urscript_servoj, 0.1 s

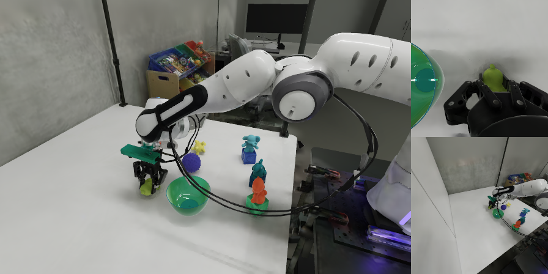R joints 3 80 -6 -49 35 127 75, 769 80 26, 3 37 -93, 100 -7 1, 50. Camera 355 572 641, 29 -79 -53, -94 -35 0
servoj([0.0610, 1.3978, -0.1034, -0.8637, 0.6151, 2.2104, 1.3142])
rq_move(110)

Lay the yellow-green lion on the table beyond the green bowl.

servoj([0.0623, 1.3978, -0.1055, -0.8637, 0.6152, 2.2104, 1.3145])
rq_move(226)
